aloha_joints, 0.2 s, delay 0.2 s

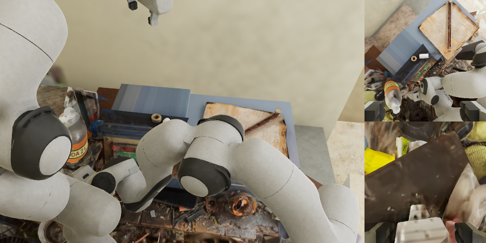R joints 70 54 0 -91 -68 169 34, 209 395 43, 34 41 -85, 47 70 53, 63. L joints -16 -24 -5 -89 -2 64 70, 313 168 717, 0 0 -100, -73 -68 0, 77. Camera -385 -14 1090, 69 9 -72, 13 -99 0
[-0.281, -0.426, -0.091, -1.547, -0.039, 1.121, 1.226, 0.99, 1.229, 0.946, -0.003, -1.583, -1.179, 2.942, 0.599, 0.81]

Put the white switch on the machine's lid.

[-0.281, -0.426, -0.091, -1.547, -0.039, 1.121, 1.226, 1.00, 1.230, 0.937, -0.006, -1.594, -1.180, 2.941, 0.601, 0.83]
